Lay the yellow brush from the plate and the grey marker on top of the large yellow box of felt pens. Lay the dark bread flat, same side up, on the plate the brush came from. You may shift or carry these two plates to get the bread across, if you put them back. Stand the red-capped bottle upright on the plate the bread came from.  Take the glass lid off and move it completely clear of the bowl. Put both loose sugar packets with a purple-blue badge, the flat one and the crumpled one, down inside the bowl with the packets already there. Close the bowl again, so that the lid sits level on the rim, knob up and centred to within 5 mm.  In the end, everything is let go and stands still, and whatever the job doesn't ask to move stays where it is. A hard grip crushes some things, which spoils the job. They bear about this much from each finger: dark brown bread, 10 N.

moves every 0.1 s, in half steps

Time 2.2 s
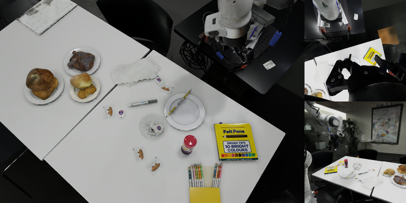C563 R578683389530595507553489416088e620578479

R481520491499498504460
R464540481497494506460
R432580477496490512460
R408614480496484516460
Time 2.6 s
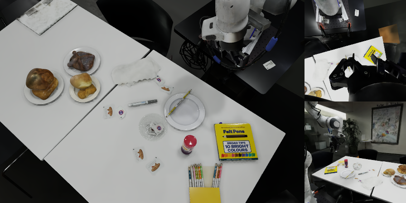C563 R573688387526596505556490417062e617578475

R391640484495482520461
R381652486493480519470
R379654486493480521479
R379652484493478521488
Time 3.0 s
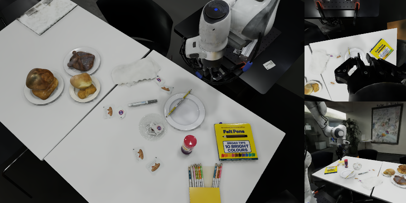C563 R558710384516599504563493423029e606580463

R379650482493478521500
R379650482493478521500
R388648481493480519500
R394648478496482518500
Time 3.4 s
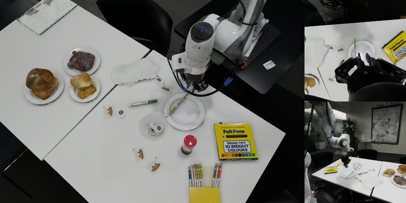C563 R543731383505600501571497429027e593587450

R425628486496486512500
R454606494497490508500
R472566496497494506500
R480530495499496504500
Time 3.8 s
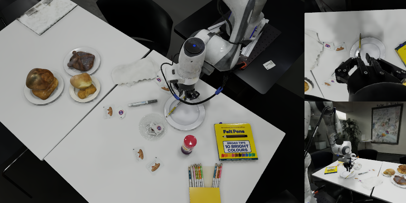C563 R538747383502600501573499432027e584594441

R481506493
R481494493
R482494496
R486496498
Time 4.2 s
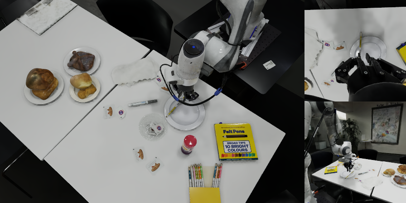C563 R536748382501600500574500432027e583595441

R490496501
R494498499
hold
hold
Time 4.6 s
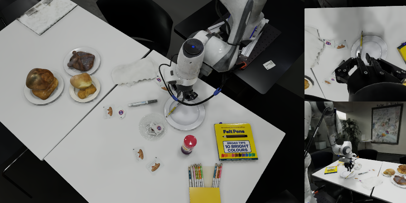C563 R535747382500600500574500433027e583596440

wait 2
R493522495500496500500
R483542488500492500500
R485556488500492500500
R489564492498494500500
R493558495
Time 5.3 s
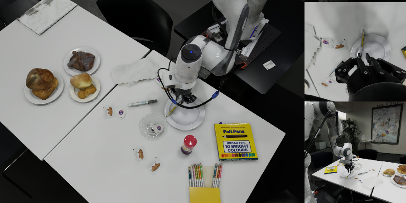C563 R535753382501600501576500435027e580599437

R496550499
R496536499
R498526502
R496516499
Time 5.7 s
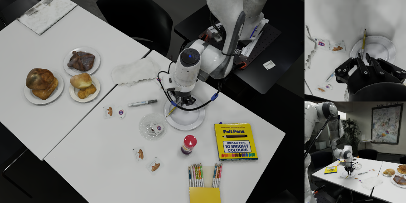C563 R535759382501600501576500435027e578602435

R496508499
R494504497
R494502497
R494502497498498502472
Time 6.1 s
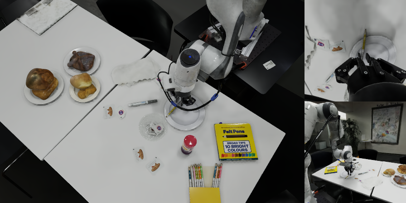C563 R535759382501600501576500435027e577603435

R496502497498498502472
R496504499498498502475
R498504500498500500484
R500504502500500500493
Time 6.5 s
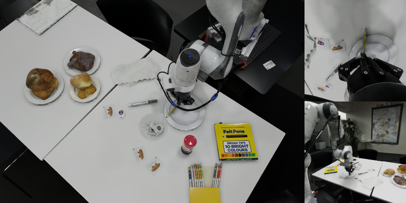C563 R534759382500600500577500436006e577603435

R502502502500500500494
R505484505500500500494
R509464509
R509430509
R509396509
R509388509
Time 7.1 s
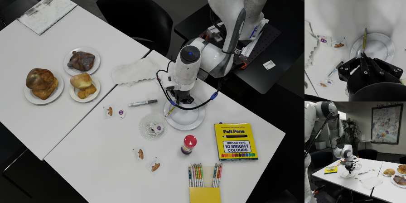C563 R533754381499600499577500436006e579600437

R513392510
R517420512
R522450513503500494494
R524472515503500494494
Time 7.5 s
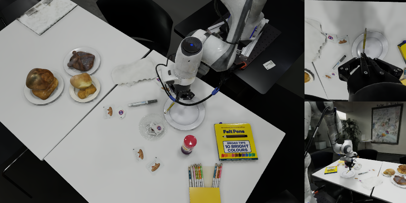C563 R531744380498600499577501436006e583595441

R524484515505502495494
R522486515505502495494
R520484513503502494494
R519482509
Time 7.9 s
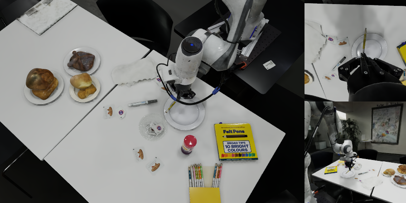C563 R533744381499600500577501436006e584594442

R513484506
R510488503
R504494503
hold
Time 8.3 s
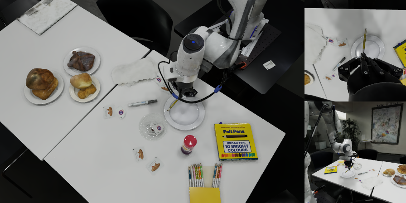C563 R535742382500600500576500435006e585592444

R498504500
R498506498
R498504498
R499504496
R499504496
R496504497
R496504497
R496504497
R519502480
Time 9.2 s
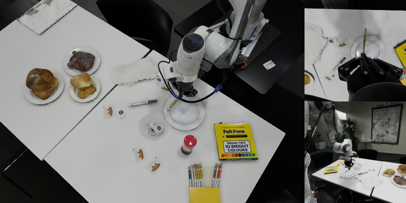C563 R535742382500600500577500436006e585592444

R541500465
R582496432500502500494
R613492406502506500494
R638492385502508502494
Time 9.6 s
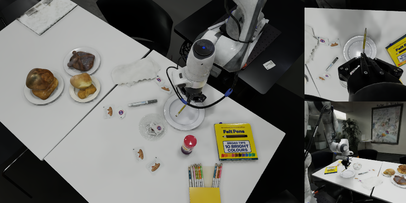C563 R546741373501600499577499436006e588592441

R646490374502508502494
R642500372502508502494
R634512373504508503494
R628530374504508503494
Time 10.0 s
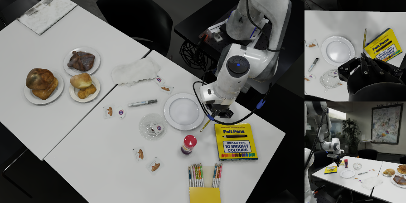C563 R570740355502600498575497434006e596594434

R626546373505508505494
R614554384505508505494
R603560395505508505494
R569558420503508504494
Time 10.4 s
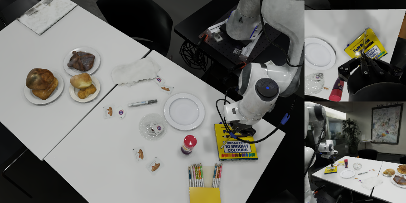C563 R590746339503600499574497433006e601601424

R540554443503506506494
R513550463503504506494
R499548476503504506494
R492542487501504506494
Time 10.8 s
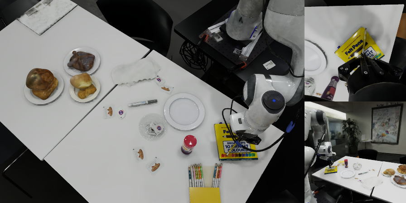C563 R595753335504600500573498432006e602606418

R491536495501504508494
R493526495499502508494
R493516491499502508494
R494508487497502508494
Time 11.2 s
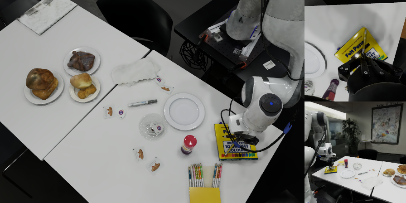C563 R595756336504600502573499431006e601608417

R494506485497502508494
R494506485497502508494
R494506487497502508494
R495506489497502506494
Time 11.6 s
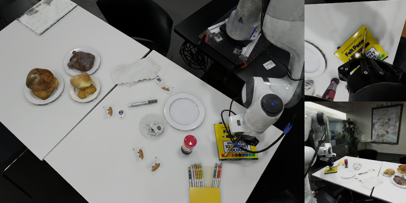C563 R594756335502600501572500431006e602609417

R497506492
R499504496
hold
hold
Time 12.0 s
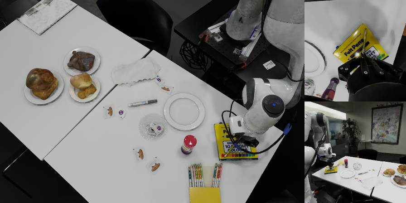C563 R594757334500600500572500431006e603609416

hold
hold
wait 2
R500498502500500500516
R500498502500500500516
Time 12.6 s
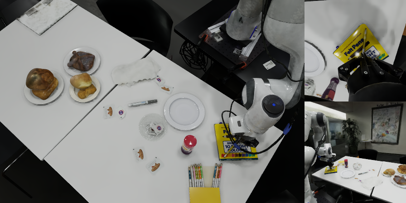C563 R594757334500600500572500431011e602609416

R500498502500500500515
R500498502500500500506
R501472506
R502446512
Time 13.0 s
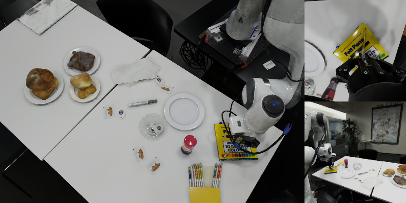C563 R594756334500600500572500431021e602608417

R473422535496504499493
R445404563492510499493
R406418598486518496495
R379438621481524493500
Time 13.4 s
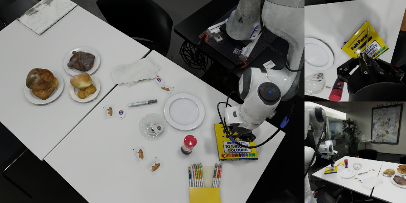C563 R587747336499600496569498427014e601603422

R367460638477526493500
R368474646477526493500
R374476645475524493500
R379476639475524493500
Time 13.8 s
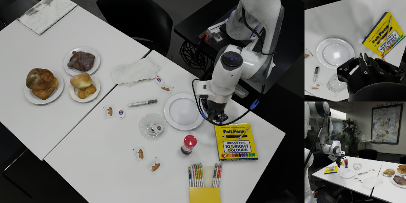C563 R562744356501598482555485418014e590595436

R377472635474524495500
R373472632474524497500
R376474629476524497500
R415480596482516498500
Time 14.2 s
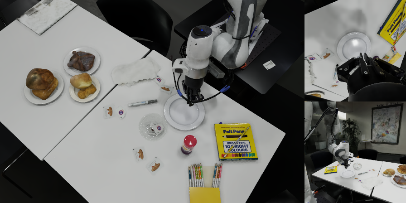C563 R542741374500595470543472414014e578593451

R413482593482516498500
R407484591480518497500
R390488598476522497500
R370492610474524497500
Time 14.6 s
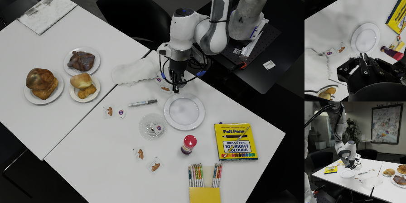C563 R526738389498592462533464413014e570593468

R362496613472526496500
R360500609470526496500
R360500598468526496500
R359502592467524494500
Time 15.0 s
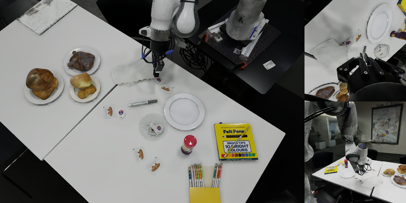C563 R504738409491588453519455413014e563599488

R359504588467524494500
R357504588467522494500
R357504588467522494500
R355506592467522494500
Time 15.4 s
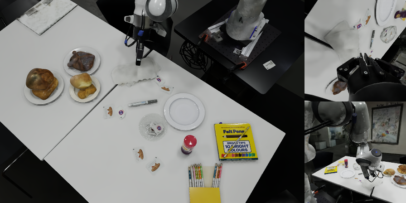C563 R483739425485581443505443418014e559608505

R354510596466522496500
R352512597466522496500
R352512599466522496500
R350512599466522496500
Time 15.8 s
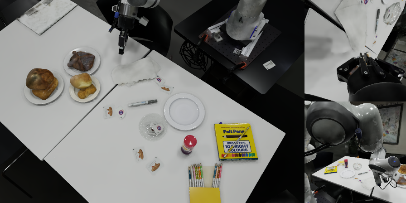C563 R465740440479574436493434425014e556618516

R348510599466524497500
R346510599466524497500
R344510598466524497500
R348518595466524496500
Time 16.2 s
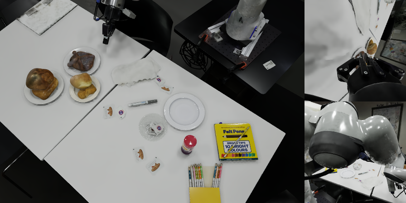C563 R441742460470565430482424437014e553632522

R351528591468524496500
R387546560474518497500
R421560530480512497500
R453546502486506498500
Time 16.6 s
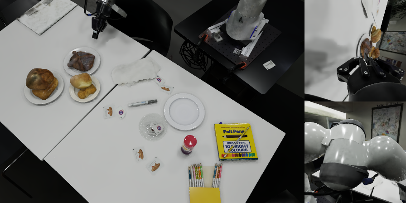C563 R427749471464559427476419447014e549646523

R471526488490502499500
R481504487492500499500
R487490492
R491486495
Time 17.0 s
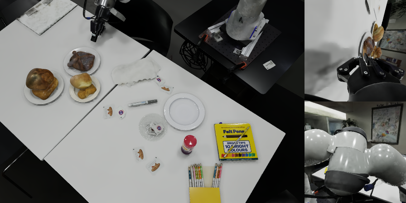C563 R425752470464557426475418449014e547651522

R495488495
R497494496
R499498496
hold
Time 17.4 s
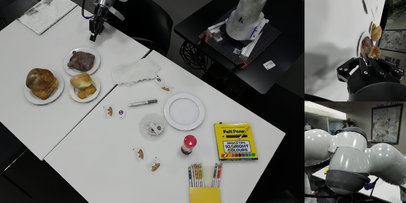C563 R424751470464556425475417450014e547651521

hold
hold
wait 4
R497514494
R492528485500500502500
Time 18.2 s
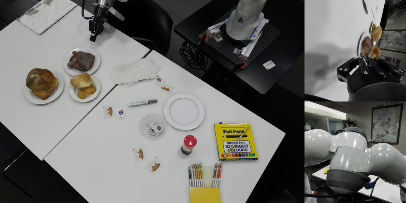C563 R424751469465556425475417450014e546652520

R489542476
R486552470497500504500
R484548472
R483540478
